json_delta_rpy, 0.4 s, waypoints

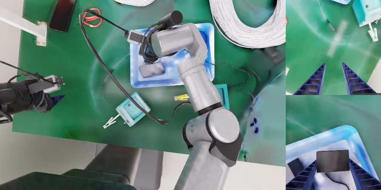R 477 -105 26, 8 41 -91, 98 -19 0, 71. L 273 170 167, 17 -33 -93, -90 -44 -1, 41. Camera 310 -166 868, -3 7 -100, 10 -99 -7

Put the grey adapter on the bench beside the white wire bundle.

{"right": {"position": {"x": 1.2, "y": 2.1, "z": 0.1}, "rotation": {"roll": 0.1, "pitch": -0.3, "yaw": 0.1}, "grip": 0.81}, "left": {"position": {"x": 0.0, "y": 0.1, "z": 0.0}, "rotation": {"roll": 0.0, "pitch": 0.0, "yaw": 0.1}, "grip": 0.40}}
